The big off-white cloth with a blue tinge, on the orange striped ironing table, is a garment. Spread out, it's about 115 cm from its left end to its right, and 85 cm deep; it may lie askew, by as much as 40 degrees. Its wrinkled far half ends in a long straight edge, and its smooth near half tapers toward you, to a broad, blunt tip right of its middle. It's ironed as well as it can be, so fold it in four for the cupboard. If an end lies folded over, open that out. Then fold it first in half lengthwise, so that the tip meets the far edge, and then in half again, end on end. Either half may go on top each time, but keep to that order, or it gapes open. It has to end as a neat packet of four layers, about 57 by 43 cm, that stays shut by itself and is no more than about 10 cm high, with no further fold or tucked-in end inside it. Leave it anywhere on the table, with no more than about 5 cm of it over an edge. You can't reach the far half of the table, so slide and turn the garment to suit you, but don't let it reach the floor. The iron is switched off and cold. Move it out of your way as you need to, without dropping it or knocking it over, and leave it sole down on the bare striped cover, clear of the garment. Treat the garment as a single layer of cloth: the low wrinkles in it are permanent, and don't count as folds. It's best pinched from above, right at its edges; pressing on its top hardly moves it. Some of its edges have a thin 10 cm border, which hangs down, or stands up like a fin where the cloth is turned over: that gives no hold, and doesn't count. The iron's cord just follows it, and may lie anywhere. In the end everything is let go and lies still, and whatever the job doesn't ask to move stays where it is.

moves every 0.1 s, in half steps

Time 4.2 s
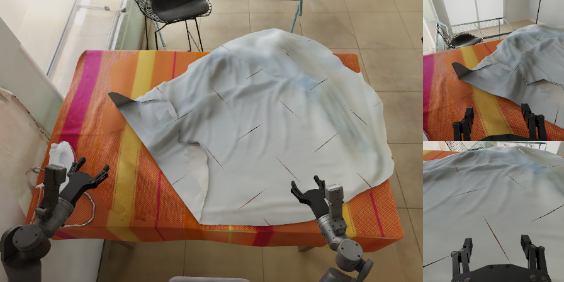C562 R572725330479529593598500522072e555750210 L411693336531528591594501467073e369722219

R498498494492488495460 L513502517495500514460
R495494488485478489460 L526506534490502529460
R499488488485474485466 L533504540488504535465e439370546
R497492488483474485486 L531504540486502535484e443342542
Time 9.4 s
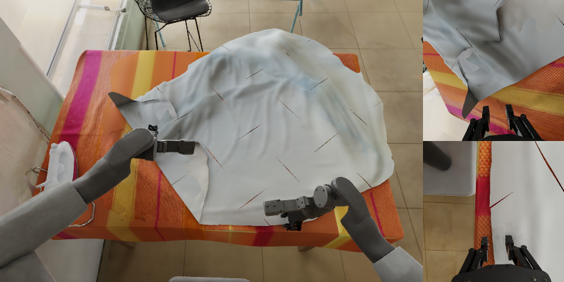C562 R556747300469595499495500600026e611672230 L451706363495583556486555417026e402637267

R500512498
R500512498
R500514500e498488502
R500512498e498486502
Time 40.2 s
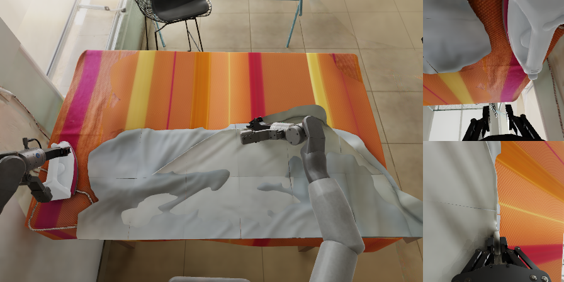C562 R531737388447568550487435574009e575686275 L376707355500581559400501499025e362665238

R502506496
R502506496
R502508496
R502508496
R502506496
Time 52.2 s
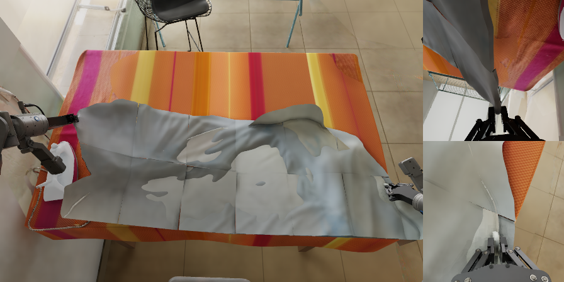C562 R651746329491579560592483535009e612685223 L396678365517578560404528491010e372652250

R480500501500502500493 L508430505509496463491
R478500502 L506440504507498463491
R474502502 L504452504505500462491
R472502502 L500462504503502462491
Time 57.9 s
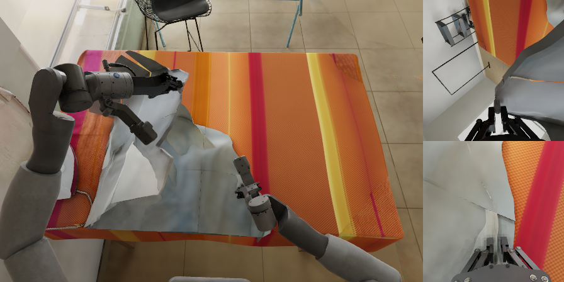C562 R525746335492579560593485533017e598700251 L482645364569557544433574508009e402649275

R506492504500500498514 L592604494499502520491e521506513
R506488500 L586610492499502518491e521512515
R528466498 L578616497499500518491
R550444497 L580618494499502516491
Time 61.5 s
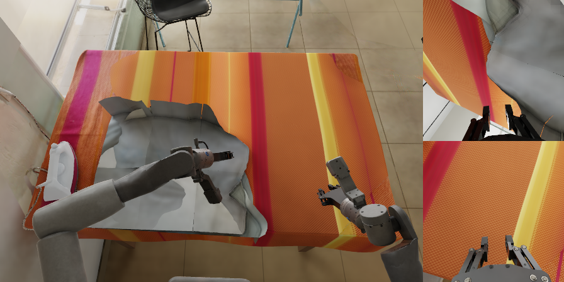C562 R586721320492579560593484533026e613674203 L508719348546579541412548506024e406667283

L421438423503502508500e415482462
L423438423502502506500
L421438425505502508500
L419440425503502508500
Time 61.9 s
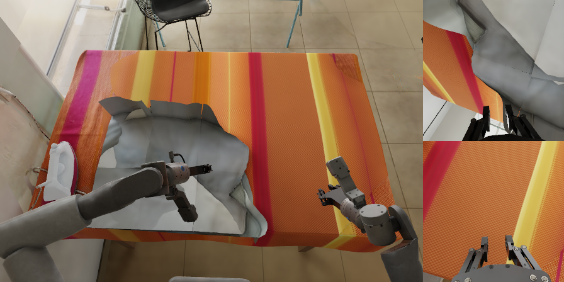C562 R586721320492579560593484533026e613674203 L490708333540582541409542506024e390663274

L433446434502502506500
L444454448504502506500
L459466459504502506500e467470456
Re500488500 L470470468e475468462
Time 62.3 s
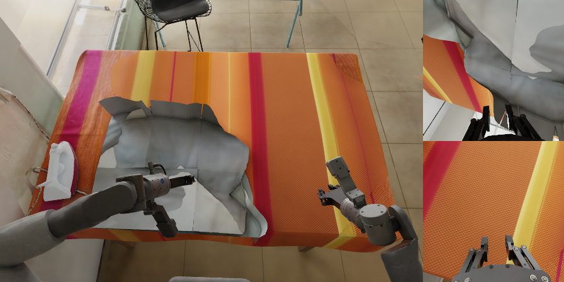C562 R586720320492579561593484533026e613674203 L479701323537583542408538507024e380659265

Re500488500 L485480483
R500506498 L498490494
R500502500 L502496496
L502496496
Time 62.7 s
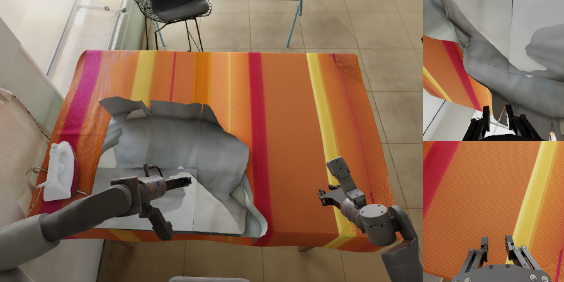C562 R586721320493579560593484532026e613673203 L478700322537583543408538507024e379657263

L502496496
L502496498
hold
hold
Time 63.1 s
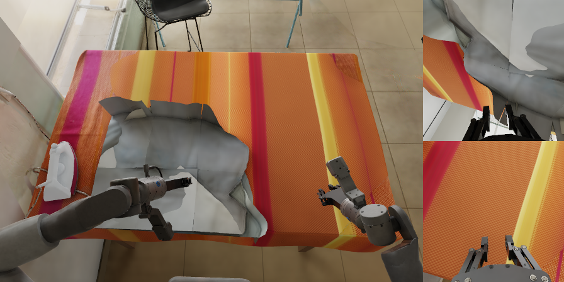C562 R586721320493579560593484533026e613673203 L478699322537582543408538508024e379657263

hold
hold
hold
hold
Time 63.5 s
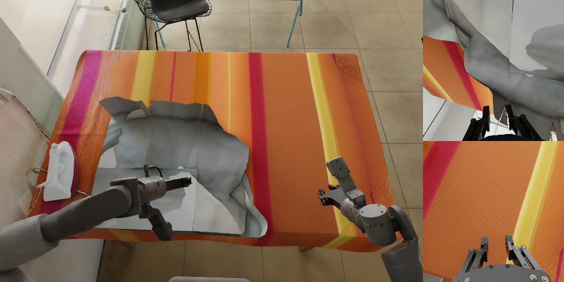C562 R586721320493579560593484533026e613673203 L478699322537582543408538508024e379657263

hold
hold
hold
hold
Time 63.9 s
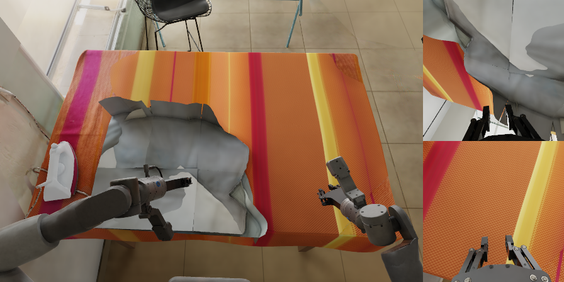C562 R586721320492579560593484533026e613673203 L478699322537582543408538508024e379657263

hold
hold
hold
hold
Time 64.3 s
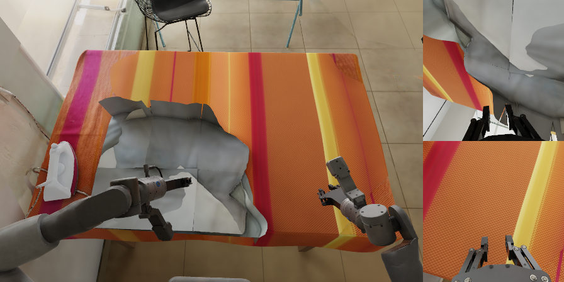C562 R586721320492579560593484533026e613673203 L478699322537582543408538508024e379657263

done
